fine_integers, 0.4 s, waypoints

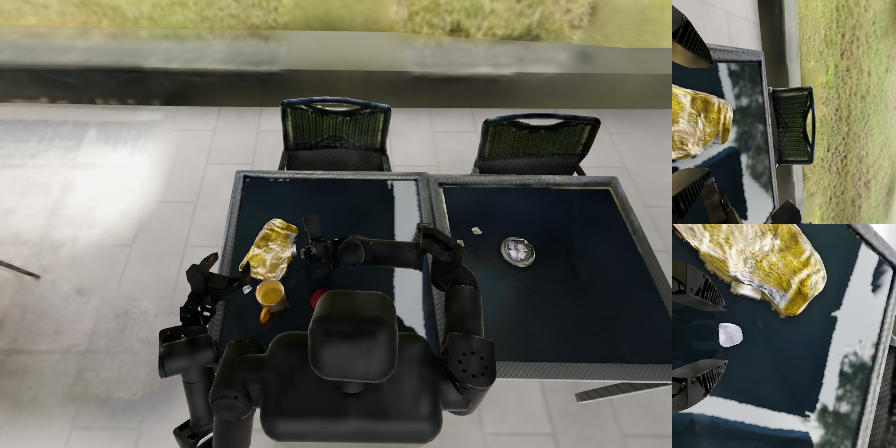R 483 110 63, 52 18 -83, 33 -94 0, 52. L 370 333 229, 92 -26 -30, -27 -96 2, 94. Camera -115 26 1223, 52 1 -86, 1 -100 0
48314,10970,6295,-28747,-4884,-8700,5196,36990,33279,22945,23815,-3099,17469,9440

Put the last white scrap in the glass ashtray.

50315,11683,1178,-28612,-5276,-8693,5318,36990,33279,22945,23815,-3099,17469,9440
